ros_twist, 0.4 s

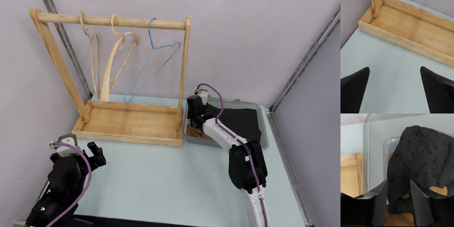R 590 -91 98, 84 -11 -53, -13 -99 1, 39. L 252 336 217, 91 29 -29, 34 -92 17, 88. Camera -45 21 828, 65 3 -76, 8 -100 3

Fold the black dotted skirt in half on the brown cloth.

right_twist: {linear: {x: -0.002, y: -0.001, z: -0.032}, angular: {x: 0.00, y: 0.01, z: 0.00}}
right_gripper: {position: 0.039}
left_twist: {linear: {x: 0.000, y: 0.000, z: 0.000}, angular: {x: 0.00, y: 0.00, z: 0.00}}
left_gripper: {position: 0.088}
